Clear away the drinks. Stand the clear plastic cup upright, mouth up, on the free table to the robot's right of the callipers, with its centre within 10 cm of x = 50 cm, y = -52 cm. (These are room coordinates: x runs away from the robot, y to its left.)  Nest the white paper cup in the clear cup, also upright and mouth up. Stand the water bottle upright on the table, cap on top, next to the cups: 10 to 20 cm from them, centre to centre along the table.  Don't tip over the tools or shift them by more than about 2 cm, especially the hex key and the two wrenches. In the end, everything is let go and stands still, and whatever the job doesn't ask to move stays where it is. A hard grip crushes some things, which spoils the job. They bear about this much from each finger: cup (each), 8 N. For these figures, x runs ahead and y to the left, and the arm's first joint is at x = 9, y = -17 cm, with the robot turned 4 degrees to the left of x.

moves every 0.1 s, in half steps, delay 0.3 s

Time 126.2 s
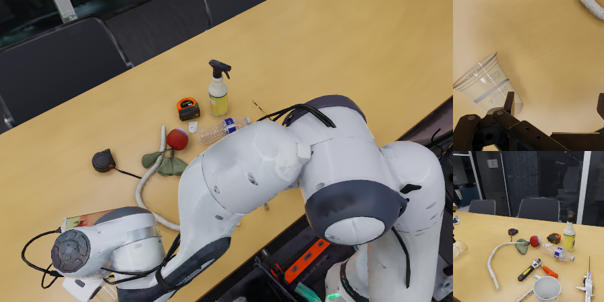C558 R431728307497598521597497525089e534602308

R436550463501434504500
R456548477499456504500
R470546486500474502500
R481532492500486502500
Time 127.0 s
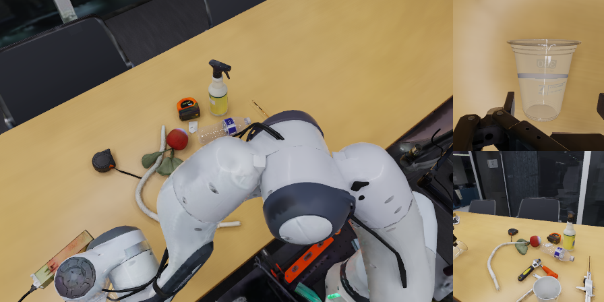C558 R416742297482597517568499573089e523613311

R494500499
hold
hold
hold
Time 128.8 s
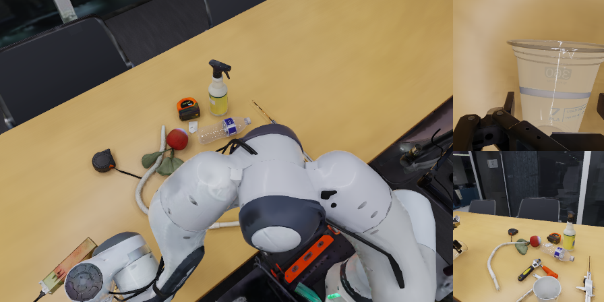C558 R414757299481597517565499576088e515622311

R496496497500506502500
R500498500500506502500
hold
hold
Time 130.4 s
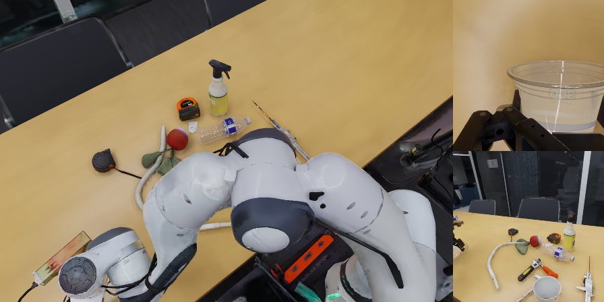C558 R406757303478596519568501574076e513626312

R500456510501504496500
R506444511504508499500
R520434512511522504500
R532426512520536512500
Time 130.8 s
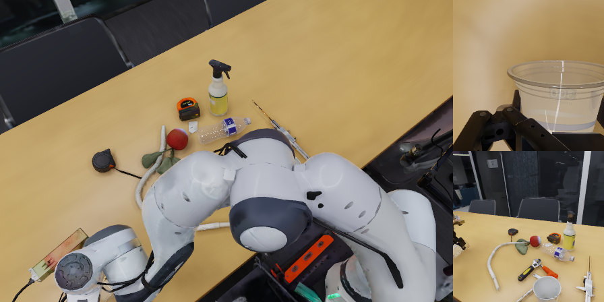C558 R404756305478596519568502573076e513627312

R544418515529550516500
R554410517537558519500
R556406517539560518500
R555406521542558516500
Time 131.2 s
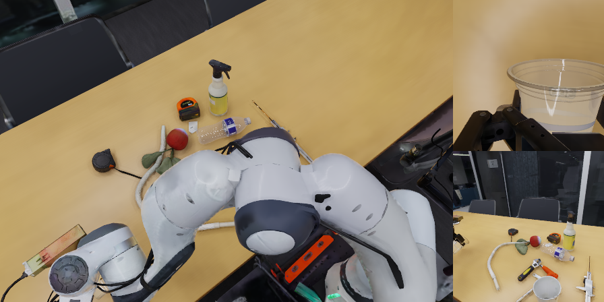C558 R403747306474593528577502563076e515622308

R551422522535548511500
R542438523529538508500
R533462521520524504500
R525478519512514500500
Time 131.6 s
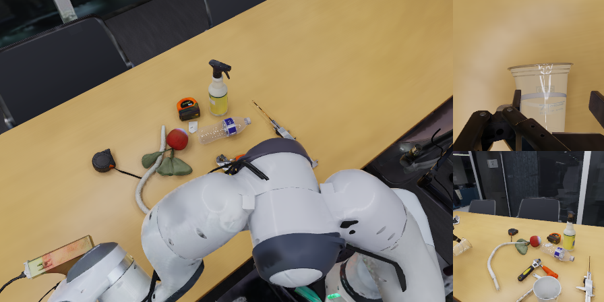C558 R408735307477583552592501539076e518616297

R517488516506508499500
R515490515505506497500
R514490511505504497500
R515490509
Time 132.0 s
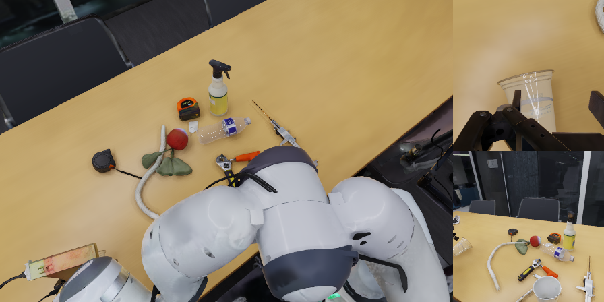C558 R410732308480579559595502530076e520614293

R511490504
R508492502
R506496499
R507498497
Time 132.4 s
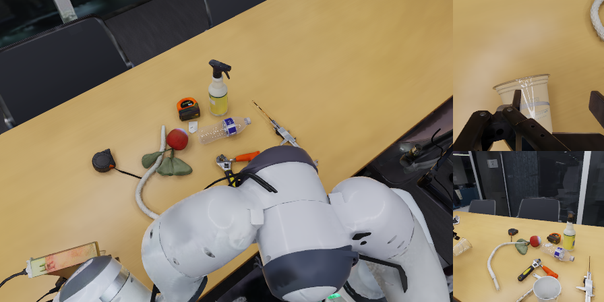C558 R411731310481578560596500529076e520614293

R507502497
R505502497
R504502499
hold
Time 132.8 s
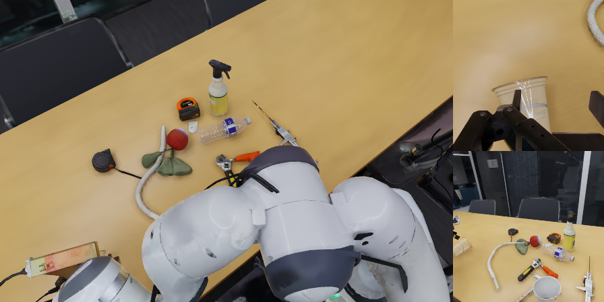C558 R411730310482577561596500529076e520614293

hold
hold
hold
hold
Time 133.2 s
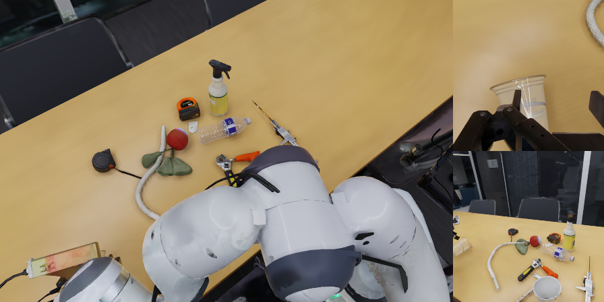C558 R412731310482577561596499529076e521613293

R492516488487490495514
R487532475473480491513
R479550459458466484510
R474562454449460480500
R473558462455464481500
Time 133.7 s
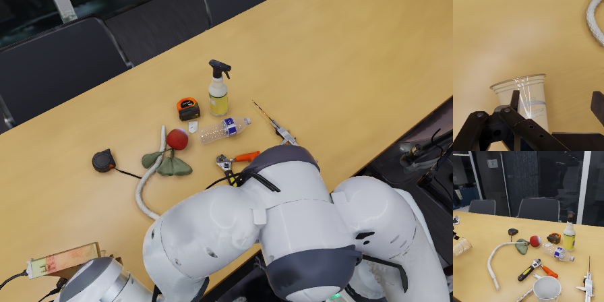C558 R412732308482579558595499531089e520613295

R472552468462470484500
R474540477475480491500
R473530480482486497500
R474522485490492500500
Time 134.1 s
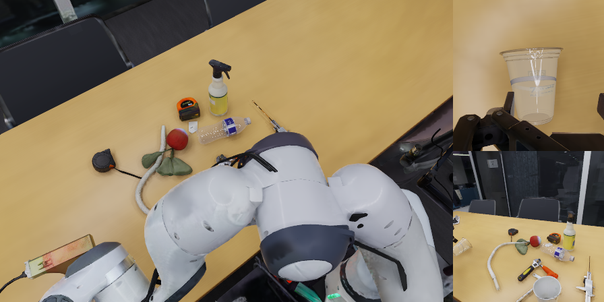C558 R411738303483591537588498547089e520614301

R476518489492494500500
R475516493494496501500
R476514495494496501500
R478514498494498501500
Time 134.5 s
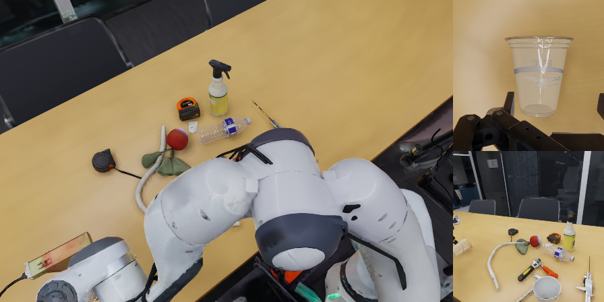C558 R411739301484593533586498550089e519615303

R486512499
R492508500
hold
hold
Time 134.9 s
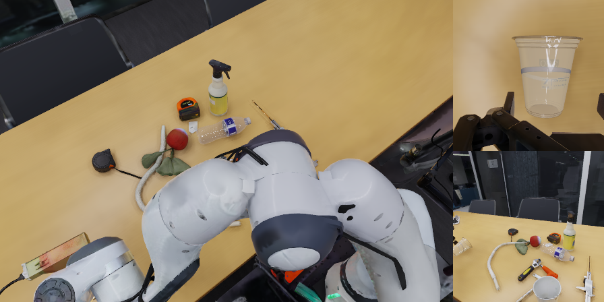C558 R409741301483594530586499552089e518617304

R502496498
R504496499
R504496501
R504496501
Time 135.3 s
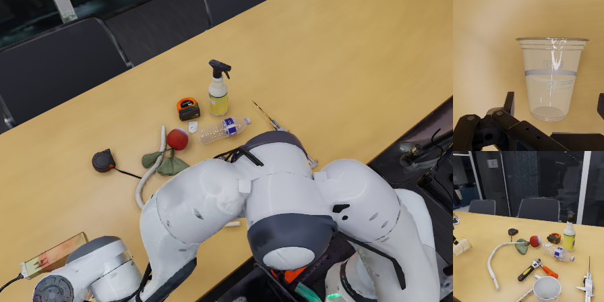C558 R407742300483594529586500552089e517618304

R504496503
R504496503
R504496503
R504496503
R501518506
R500538512
R495558517
R490572520
R482578521
R475578522
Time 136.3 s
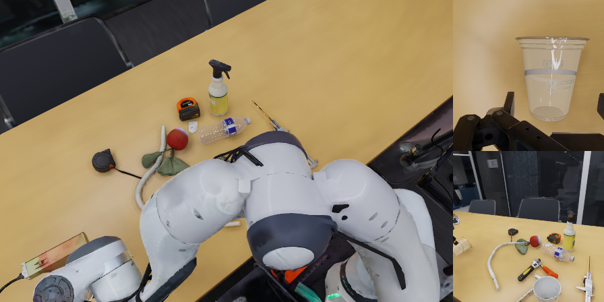C558 R408744301484594529586499551089e516619304

R471570521
R472564519503498505500
R473544511503500505486
R478530506503500505486
